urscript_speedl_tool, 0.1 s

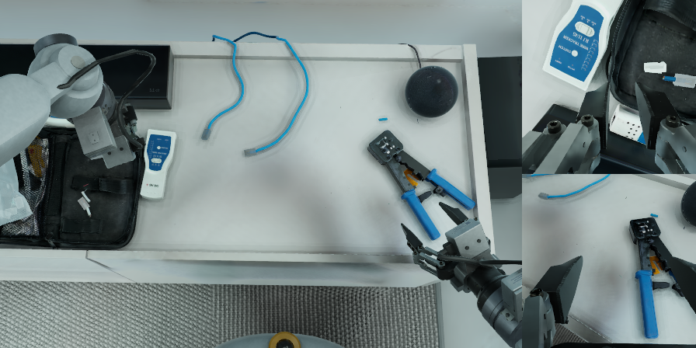R 263 948 190, -39 56 73, 88 0 47, 73. L -245 1018 344, 5 100 4, -94 6 -35, 23. Camera 1091, 0 96 27, 100 0 0

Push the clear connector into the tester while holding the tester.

speedl(in_tool([0.050, -0.104, 0.109, 0.20, -0.02, -0.17]), a=5) # right
rq_move(90) # right
speedl(in_tool([-0.003, -0.059, -0.003, 0.11, -0.03, 0.27]), a=5) # left
rq_move(198) # left
